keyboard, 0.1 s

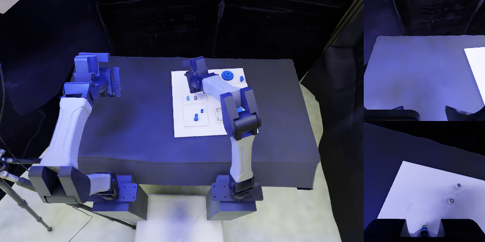R 58 875 640, -21 76 62, 95 -1 32, 10. L -277 690 501, 0 67 74, 100 2 -1, 73. Camera 917, 0 88 47, 100 0 0

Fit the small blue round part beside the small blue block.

R> r1 x10
